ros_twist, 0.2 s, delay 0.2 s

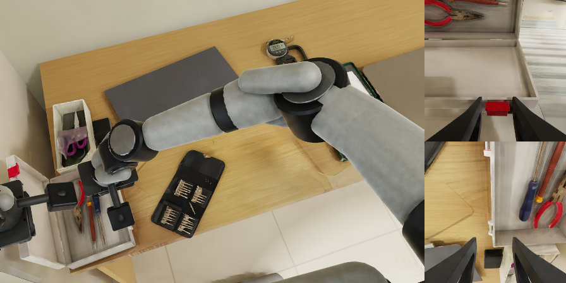R 371 204 99, 22 9 -97, -11 99 7, 36. L 274 353 194, -1 11 -99, -99 -12 -1, 30. Camera 27 74 851, 45 -12 -88, -25 -97 0

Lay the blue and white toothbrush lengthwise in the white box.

right_twist: {linear: {x: 0.004, y: 0.006, z: -0.012}, angular: {x: 0.03, y: -0.03, z: 0.05}}
right_gripper: {position: 0.037}
left_twist: {linear: {x: 0.000, y: 0.000, z: 0.000}, angular: {x: 0.00, y: 0.00, z: 0.00}}
left_gripper: {position: 0.024}
